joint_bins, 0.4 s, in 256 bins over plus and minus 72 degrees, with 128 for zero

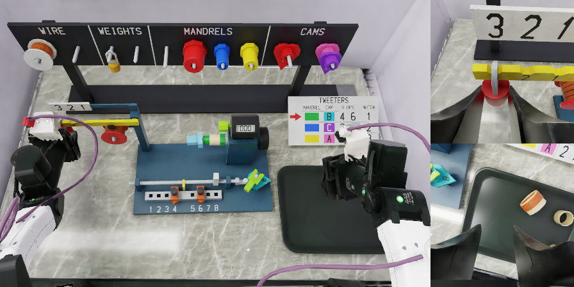R joints -6 61 58 -48 -13 -17, 268 -305 191, 62 17 -76, 27 -96 1, 47. L joints 12 80 33 35 10 1, 413 361 166, 98 2 -20, 2 -100 1, 34. Camera -24 5 951, 46 -3 -89, -2 -100 3

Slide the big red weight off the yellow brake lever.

128 128 128 128 128 128 135 128 128 128 128 128 128 0
